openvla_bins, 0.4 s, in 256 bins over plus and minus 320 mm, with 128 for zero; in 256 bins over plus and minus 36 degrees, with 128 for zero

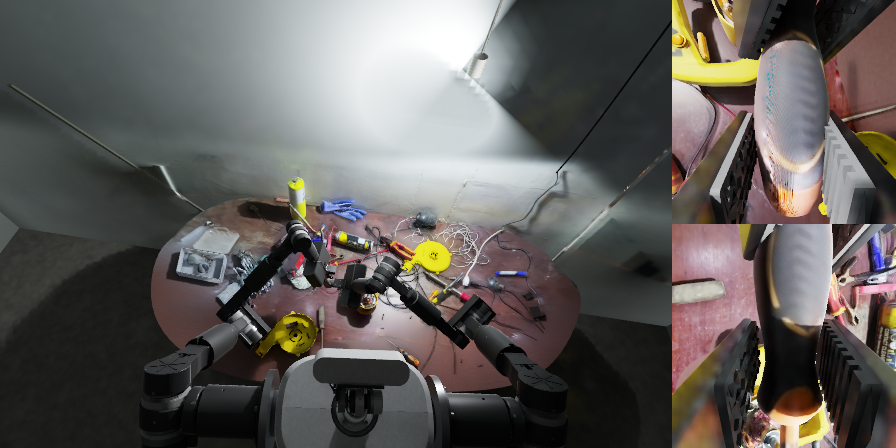R 22 222 1336, -35 14 93, 19 -96 22, 25. L -27 210 1341, 37 69 62, -20 71 -67, 26. Camera 1439, 2 -55 -83

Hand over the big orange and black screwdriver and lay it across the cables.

128 128 128 128 128 128 232 128 128 128 128 128 128 0
